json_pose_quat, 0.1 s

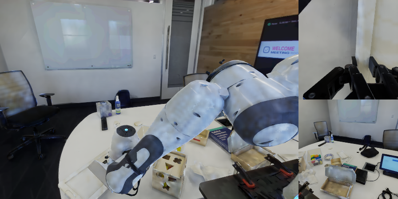R 390 628 64, 25 21 -94, 73 61 33, 28. Camera -148 615 679, 89 -28 -36, -30 -96 2
{"arm": {"position": [0.390, 0.628, 0.064], "rotation": [0.068, 0.417, 0.894, 0.152], "gripper": 0.028}}

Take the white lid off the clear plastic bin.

{"arm": {"position": [0.391, 0.624, 0.031], "rotation": [0.074, 0.418, 0.892, 0.155], "gripper": 0.000}}
